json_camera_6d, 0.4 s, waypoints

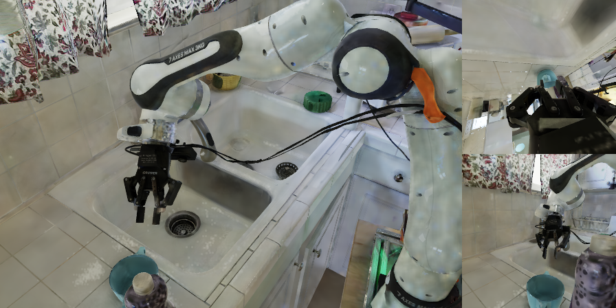R -185 145 841, -8 99 -15, 95 3 -31, 37. Camera 733, 0 -78 -62
{"arm": {"position": [-0.185, 0.145, 0.841], "rotation": [0.306, 0.164, 0.938, 0.949, 0.030, -0.314], "gripper": 0.037}}

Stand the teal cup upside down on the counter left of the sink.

{"arm": {"position": [-0.191, 0.179, 0.854], "rotation": [0.101, 0.629, 0.771, 0.989, 0.024, -0.149], "gripper": 0.037}}
